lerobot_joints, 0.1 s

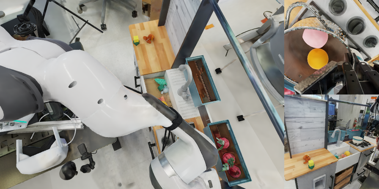R joints -14 65 -43 -74 64 121 -109, 586 -470 169, 24 11 -96, -58 81 -5, 7. Camera 450 -341 883, 11 30 -95, 93 -35 0
{"j1.pos": -13.8, "j2.pos": 64.7, "j3.pos": -42.6, "j4.pos": -74.2, "j5.pos": 63.6, "j6.pos": 120.9, "j7.pos": -109.4, "grip.pos": 8}

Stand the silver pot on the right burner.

{"j1.pos": -20.9, "j2.pos": 74.7, "j3.pos": -40.5, "j4.pos": -58.7, "j5.pos": 63.8, "j6.pos": 119.9, "j7.pos": -107.1, "grip.pos": 0}
